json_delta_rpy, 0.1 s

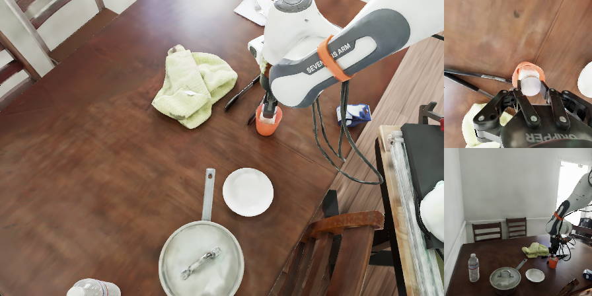R 445 -268 110, -2 0 -100, 15 99 -1, 43. Camera 539 233 825, 4 -46 -89, -100 -8 0

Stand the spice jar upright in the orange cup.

{"arm": {"grip": 0.11}}
